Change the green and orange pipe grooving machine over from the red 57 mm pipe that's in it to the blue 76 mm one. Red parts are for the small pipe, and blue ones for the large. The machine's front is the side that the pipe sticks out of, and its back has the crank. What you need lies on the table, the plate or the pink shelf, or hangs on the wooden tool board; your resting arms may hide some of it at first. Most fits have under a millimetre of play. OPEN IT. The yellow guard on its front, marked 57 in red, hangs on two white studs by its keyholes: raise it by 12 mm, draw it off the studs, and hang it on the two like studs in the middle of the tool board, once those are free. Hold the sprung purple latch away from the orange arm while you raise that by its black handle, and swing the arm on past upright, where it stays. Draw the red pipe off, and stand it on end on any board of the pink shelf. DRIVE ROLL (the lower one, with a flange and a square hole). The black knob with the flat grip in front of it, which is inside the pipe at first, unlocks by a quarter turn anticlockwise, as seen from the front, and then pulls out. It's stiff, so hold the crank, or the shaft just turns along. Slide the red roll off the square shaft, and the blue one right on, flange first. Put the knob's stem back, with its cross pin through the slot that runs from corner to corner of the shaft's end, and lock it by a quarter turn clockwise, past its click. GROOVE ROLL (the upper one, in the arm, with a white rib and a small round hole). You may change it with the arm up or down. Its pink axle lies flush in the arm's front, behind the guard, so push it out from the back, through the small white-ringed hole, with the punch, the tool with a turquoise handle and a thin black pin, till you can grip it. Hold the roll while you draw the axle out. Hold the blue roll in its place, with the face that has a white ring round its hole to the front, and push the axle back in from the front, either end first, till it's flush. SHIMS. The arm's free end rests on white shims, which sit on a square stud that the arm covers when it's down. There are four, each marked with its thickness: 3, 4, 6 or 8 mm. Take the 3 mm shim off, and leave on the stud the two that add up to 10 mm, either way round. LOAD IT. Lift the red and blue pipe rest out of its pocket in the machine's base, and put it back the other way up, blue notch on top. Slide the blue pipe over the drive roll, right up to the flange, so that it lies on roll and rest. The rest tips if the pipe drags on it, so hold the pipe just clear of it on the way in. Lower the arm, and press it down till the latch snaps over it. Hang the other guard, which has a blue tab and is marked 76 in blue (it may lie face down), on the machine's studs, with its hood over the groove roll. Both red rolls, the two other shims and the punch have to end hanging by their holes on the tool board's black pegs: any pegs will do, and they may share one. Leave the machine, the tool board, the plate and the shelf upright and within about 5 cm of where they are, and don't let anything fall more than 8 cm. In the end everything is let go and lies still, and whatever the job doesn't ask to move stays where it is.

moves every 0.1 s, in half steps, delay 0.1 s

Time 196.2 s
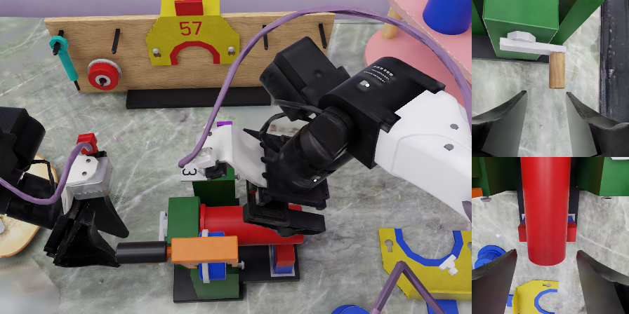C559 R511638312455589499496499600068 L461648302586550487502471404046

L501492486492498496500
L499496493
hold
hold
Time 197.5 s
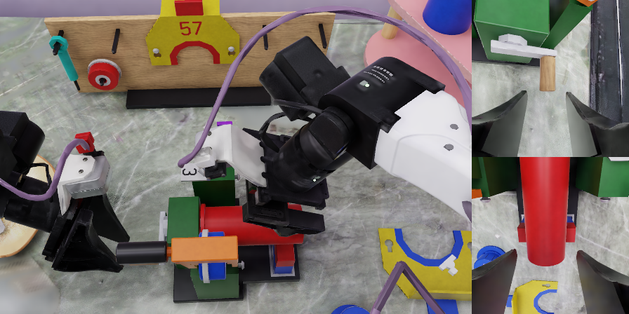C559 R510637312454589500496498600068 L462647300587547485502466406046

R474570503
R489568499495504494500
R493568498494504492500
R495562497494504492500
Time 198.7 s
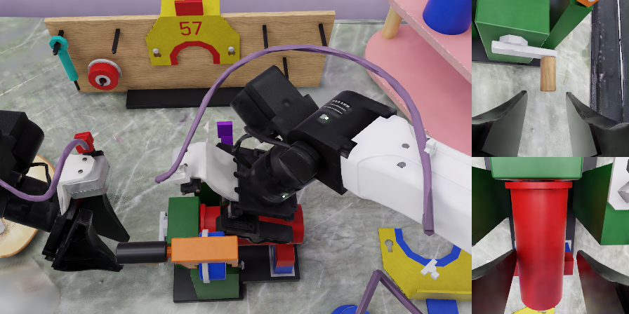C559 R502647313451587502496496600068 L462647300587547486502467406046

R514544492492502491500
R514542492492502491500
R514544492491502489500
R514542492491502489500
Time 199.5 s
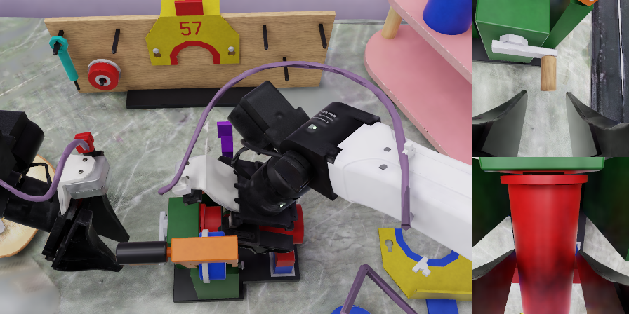C559 R503653311455589498496500600068 L461647300587547486502467406046

R498496501
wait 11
R500498500500500500476
R500498500500500500476
R500496500500500500482
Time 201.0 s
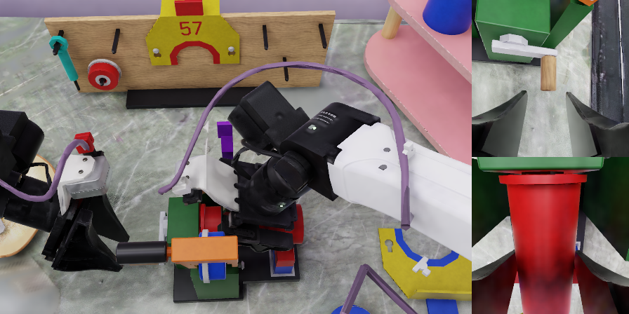C559 R503653311455589499497500600060 L461647300587547486502467406046

R500498500500498500489
R498496501501500502489
R500498500500500500489
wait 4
R500492500500500497490
R500486500502500493490
R500486500502500493490
R498488501
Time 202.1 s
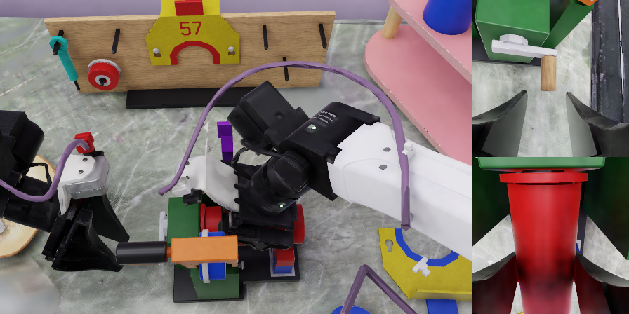C559 R504653311456590499497500600057 L461647300587547486502467406046

R497492503
R497492505
R494492505
R494492505
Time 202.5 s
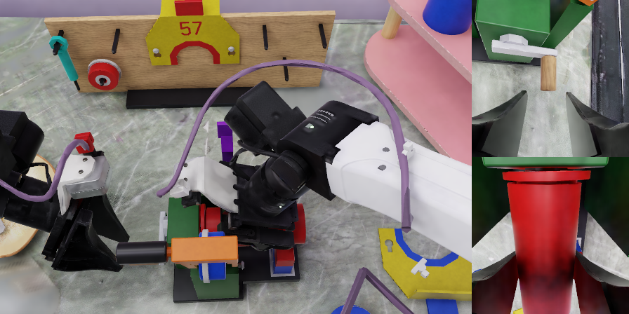C559 R504652311458591499496499600057 L461647300587547486502467406046

R494494505
R494498502
R494500502
R494500502
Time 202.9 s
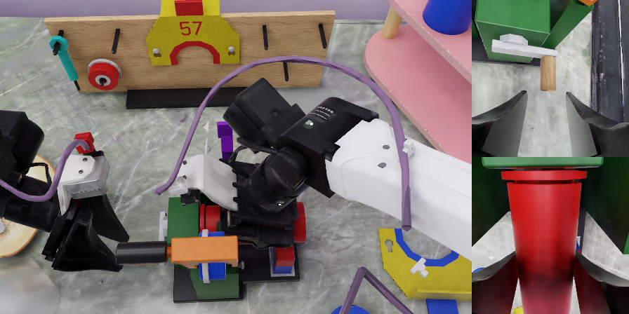C559 R504652311459591499497499600057 L461647300587547486502467406046

R496498501
R497498503
R497498503
R497498503
R497498503
R497498503
R497498503
R497498503
R497498503
R497498503
R497498503
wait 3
R514500499498498501490
R530500496498496501490
R542500492496496501490
R553500486493496501490
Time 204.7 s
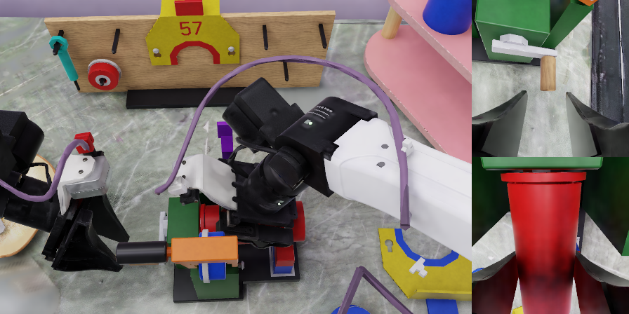C559 R504652311458591499496499600057 L461647300587547486502467406046

R563500483494496499490
R570498479496496498490
R576498480496496495490
R576498480496496495490
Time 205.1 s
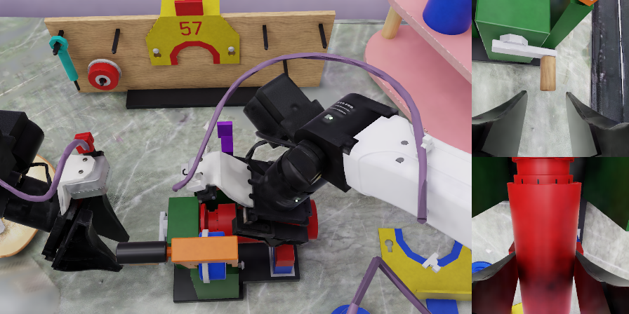C559 R508652312457590497495501600057 L461647300587547486502467406046

R570498479496496495490
R563498483
R555502479496498495490
R551506480493500495490
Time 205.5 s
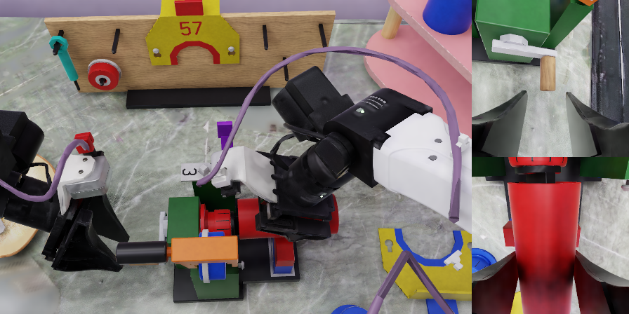C559 R515650313456590499495498600057 L461647300587547486502467406046

R547506482496502495490
R546504484496502495490
R544504485
R544502488
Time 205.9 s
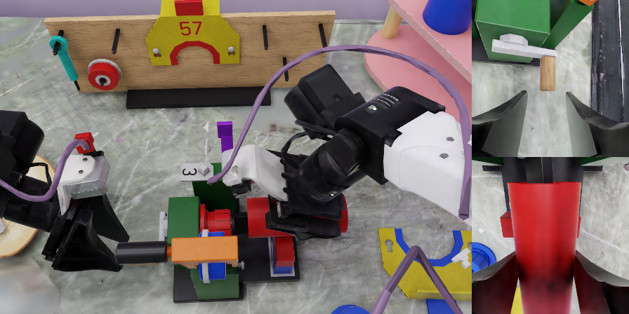C559 R518650314456590499495499600057 L461647300587547486502467406046

R538504487
R534504485
R526506479
R525506477496500495490
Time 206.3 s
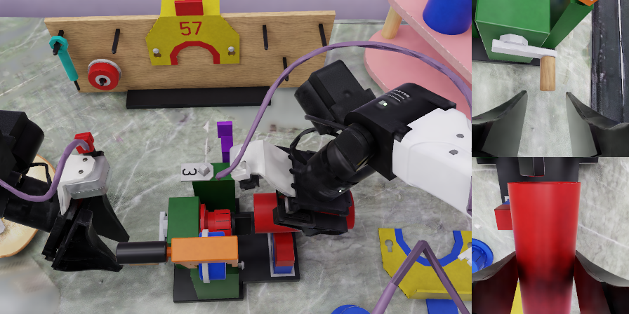C559 R521649315456590500497498600057 L461647300587547486502467406046

R525506477496500495490
R525506477496500495490
R524508478495500497490
R519508485495500497490
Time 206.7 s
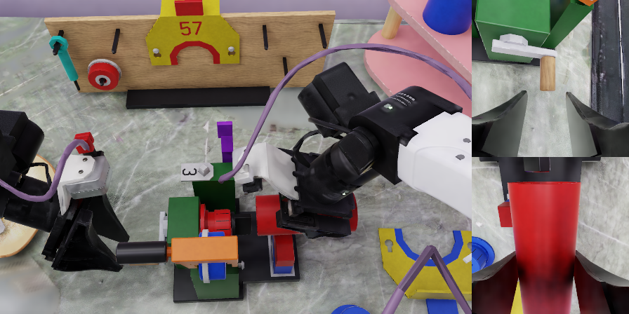C559 R522649314456590501496497600057 L461647300587547486502467406046

R513510487493500495490
R505506491
R502504493
R500504497
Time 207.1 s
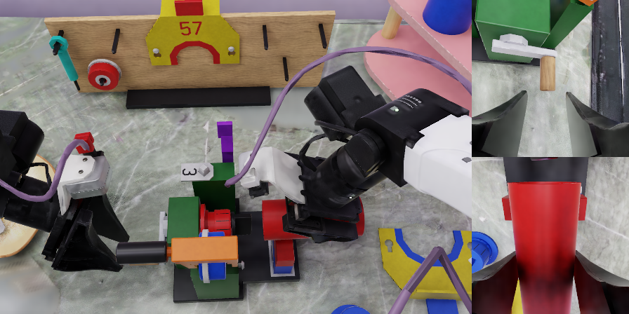C559 R524650313457590499496499600057 L461647300587547486502467406046

hold
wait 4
R496486511507508512490
R494470521516516526490
R499452524525524537490
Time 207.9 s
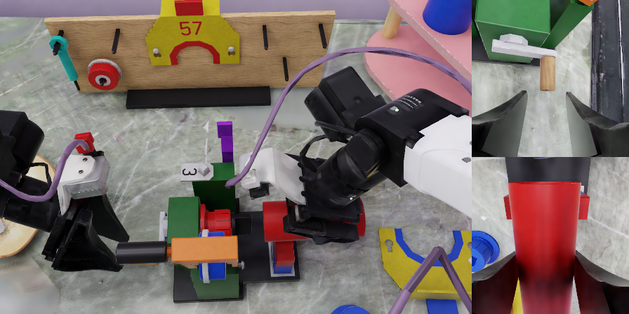C559 R524650312457590499497500600057 L461647300587547486502467406046

R504432527532530546490
R506418533535532549490
R509418537533530550490
R514420540532528549490
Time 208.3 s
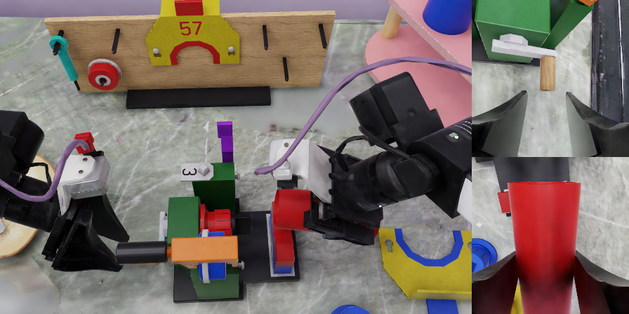C559 R528643313445582516511488599057 L461647300587547486502467406046

R521422542529526549490
R526408548532526549490
R530392553536526551490
R532382556539526548490
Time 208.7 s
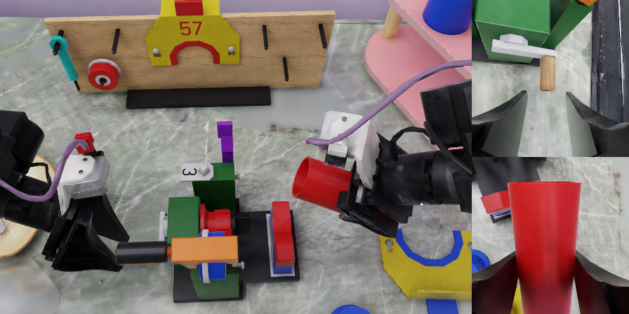C559 R535635318435568534530481594057 L461647300587547486502467406046

R536378554538526547490
R541366557538528544490
R545358562540530543490
R550348565541532539490
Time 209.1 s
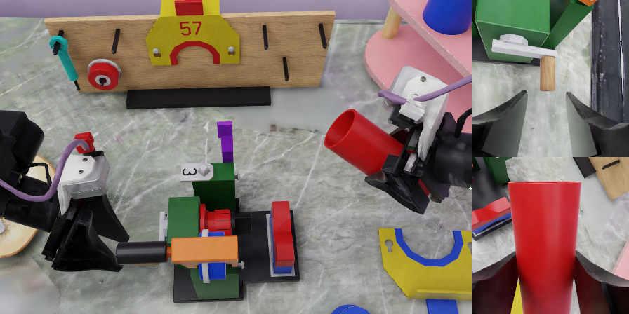C559 R543621325433550554550477584057 L461647300587547486502467406046

R551334569545534536490
R531356555540522527490
R535344556543524524490
R541338557544526523490
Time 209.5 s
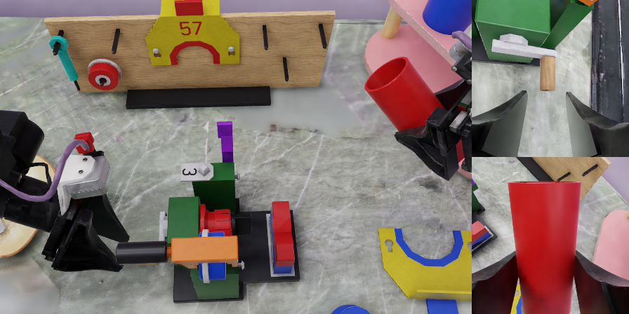C559 R551610332438537569566478572057 L461647300587547486502467406046

R536358548541522519490
R544342554546526519490
R549338558546528522490
R545360549539526517490
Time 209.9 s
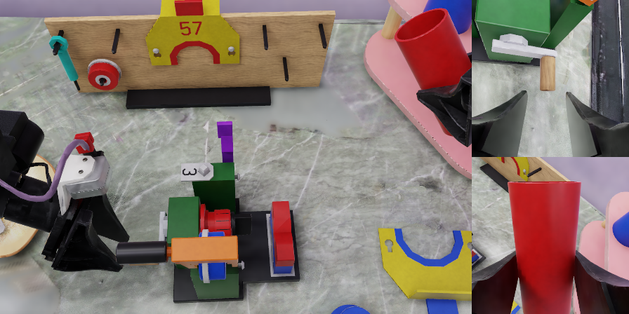C559 R555597337442525578574477563057 L461647300587547486502467406046

R557342554546528519490
R561332551550530521490
R554354544547524516490
R566344544551526518490
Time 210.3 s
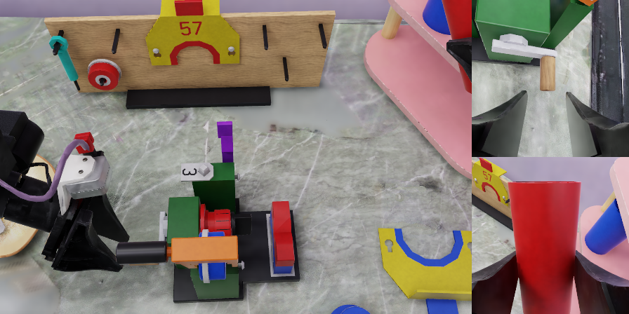C559 R563583344451510587584479550057 L461647300587547486502467406046

R574338543556528522490
R563356534548524518490
R566362531549524517490
R569372524548522518490
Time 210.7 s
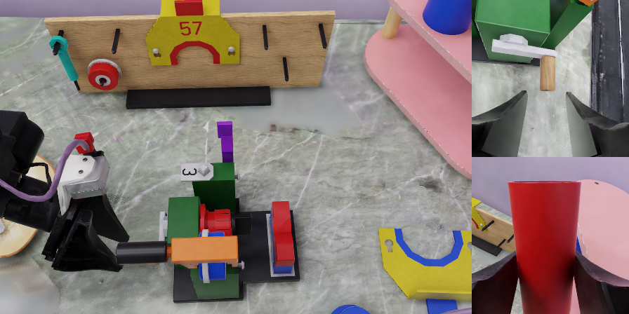C559 R571572351460496592591482538057 L461647300587547486502467406046

R577374525549524519490
R591382527549526519490
R596386523549528519490
R596386520551526518490
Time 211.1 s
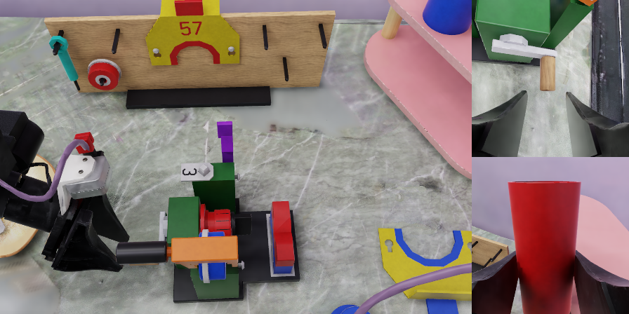C559 R582567356470485594595488528057 L461647300587547486502467406046

R599388515552528517490
R601396511552530517490
R603398507552532517490
R600418499551530513490
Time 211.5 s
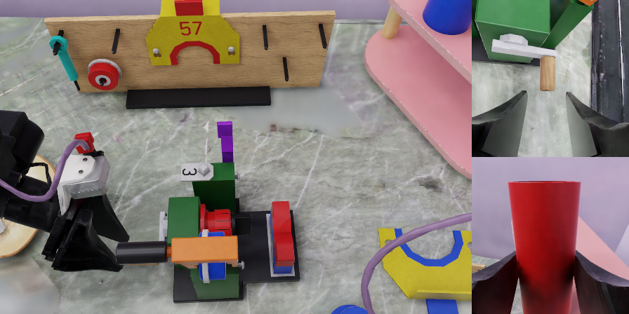C559 R594565361481476595598495518057 L461647300587547486502467406046

R590436494548528508490
R579448490544526503490
R557456485538520503490
R537470485531516500490
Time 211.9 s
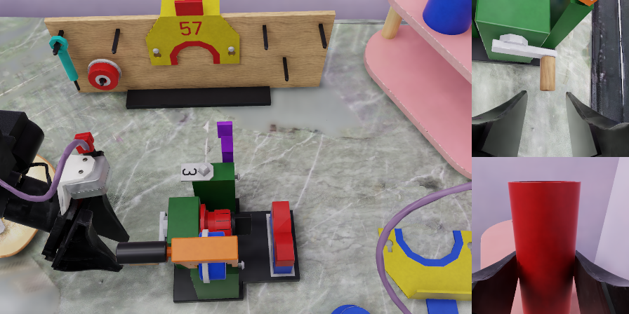C559 R608564364495464593600500505057 L461647300587547486502467406046

R526478484527512499490
R519482482524510498490
R517482483522510498490
R519480485522510498490
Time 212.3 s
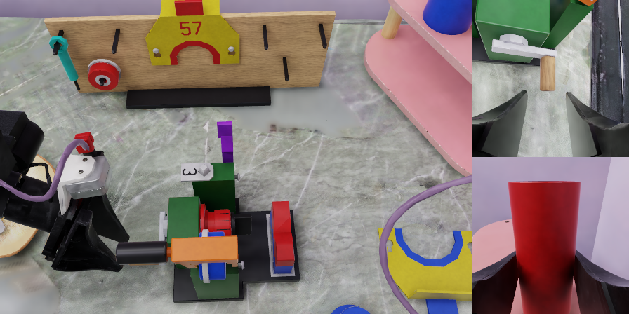C559 R610567364497461592600500504057 L461647300587547486502467406046

R520482486517510499490
R520488489514510501490
R521494491513510503490
R522498492511510504490
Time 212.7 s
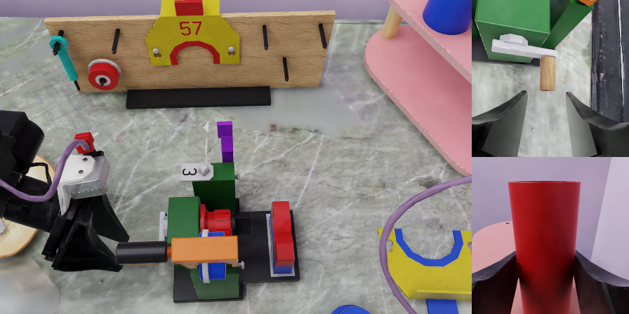C559 R610567364496458591600498503057 L461647300587547486502467406046

R523502494508510504490
R523502494507508505490
R523502497507508505490
R523502497505508506490
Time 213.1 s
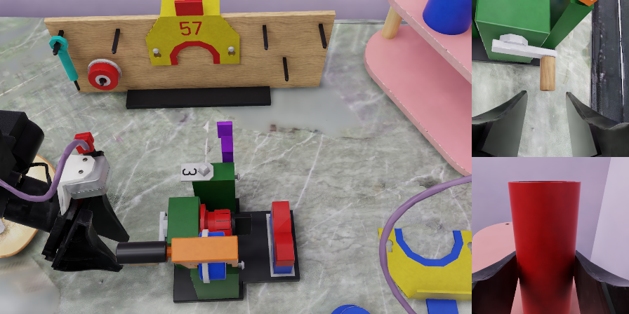C559 R610567363496457590600498503057 L461647300587547486502467406046

R523502497507508505490
R523500497507508505490
R523502497507508505490
R522500498504508505490
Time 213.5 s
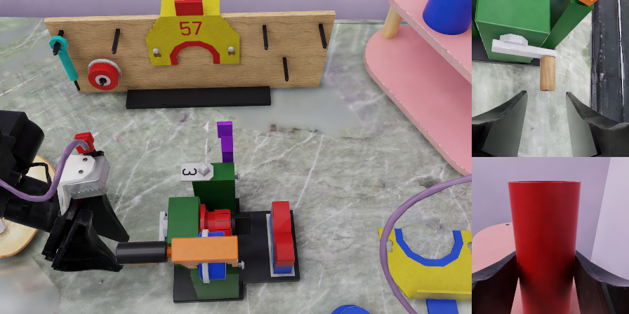C559 R610567363496457590600498503057 L461647300587547486502467406046

R517500499503508503490
R512500498501506502490
R506500498
hold
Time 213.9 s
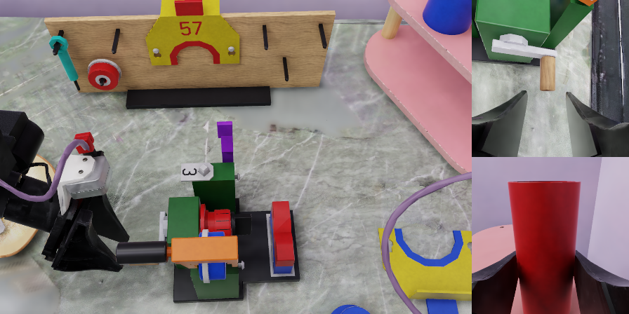C559 R612567363500455589600500500057 L461647300587547486502467406046

hold
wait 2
L512508506500498500500
L520512509502494499500
L527516511504494499500
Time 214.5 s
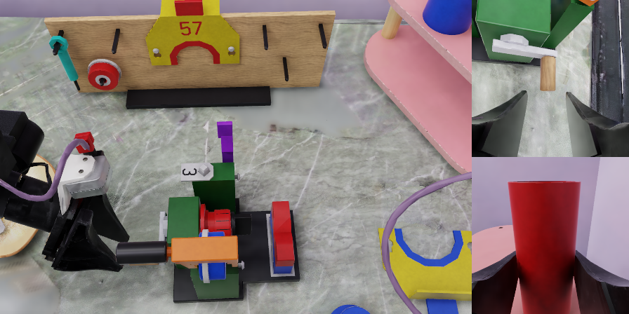C559 R613567363501455589600500500057 L461647300587547486503467406046

L528512506
L527506504506500498500
L524504501
L523506500502502499500
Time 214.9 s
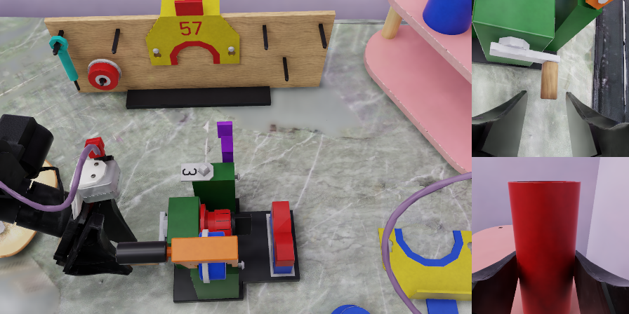C559 R613567363501455589600500499057 L464650300587548488506466406046

L523506494
L522506495
L517504496502502499500
L513500500
